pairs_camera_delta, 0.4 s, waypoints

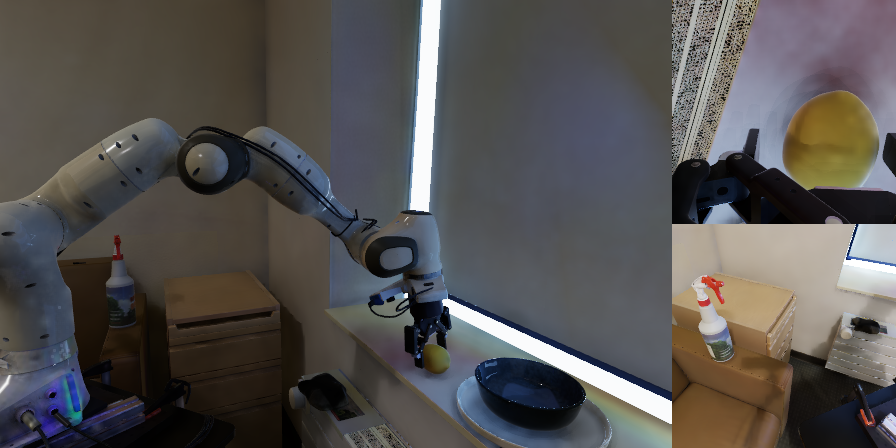R 220 311 946, 15 97 19, 72 -24 66, 90. Camera 516, 0 -99 -14

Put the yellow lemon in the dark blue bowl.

position x=+7 y=+8 z=+4 rotation rx=+0.5 ry=-1.5 rz=-0.4 grip=-4
